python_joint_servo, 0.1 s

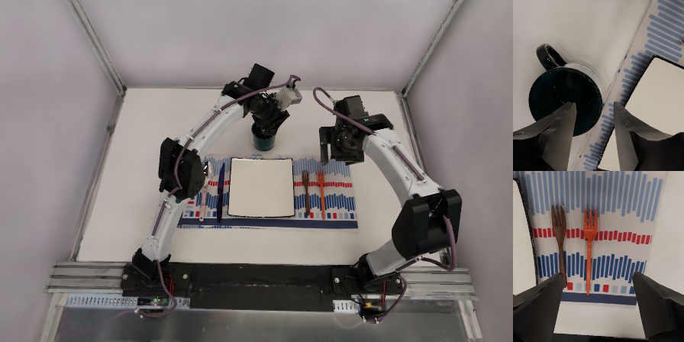R joints 15 89 77 -55 2 12, 323 -220 147, 39 5 -92, 6 -100 -3, 69. L joints -34 136 134 -50 17 28, 456 -30 132, 25 -54 -80, -92 -39 -2, 36. Camera -168 5 942, 49 1 -87, 2 -100 0
right.servo_j([0.261, 1.557, 1.348, -0.964, 0.035, 0.202])
right.gripper.move(0.069)
left.servo_j([-0.589, 2.373, 2.335, -0.869, 0.298, 0.482])
left.gripper.move(0.036)

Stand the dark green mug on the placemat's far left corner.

right.servo_j([0.251, 1.540, 1.329, -0.971, 0.075, 0.212])
right.gripper.move(0.070)
left.servo_j([-0.589, 2.374, 2.324, -0.886, 0.292, 0.475])
